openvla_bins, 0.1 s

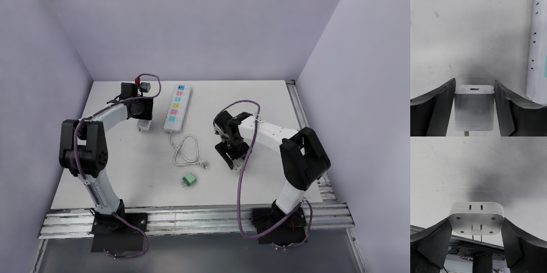R 133 109 874, 0 51 86, 84 -47 28, 65. L -284 -105 976, 8 -16 98, 99 15 -6, 54. Camera 857, 2 -51 -86

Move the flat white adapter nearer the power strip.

117 137 126 129 128 127 69 128 129 130 128 128 128 41
